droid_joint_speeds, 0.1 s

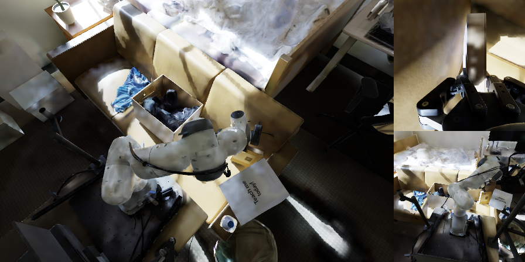R joints -46 60 27 -98 -82 141 -74, 604 -265 -112, 8 -37 -92, -93 -37 7, 30. Camera 47 -350 1056, 33 31 -89, 68 -73 0

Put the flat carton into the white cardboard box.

[-0.03, -0.16, 0.08, -0.21, 0.01, -0.01, 0.09, 1.00]
